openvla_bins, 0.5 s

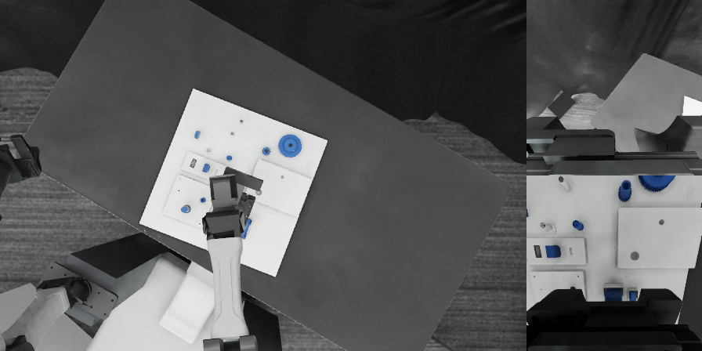R -86 118 1145, 5 -9 99, 93 36 -1, 29. L -529 -46 975, -10 -70 71, 99 -11 4, 74. Camera 1194, 0 -5 -100

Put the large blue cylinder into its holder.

128 128 133 126 128 129 56 128 128 128 128 128 128 255
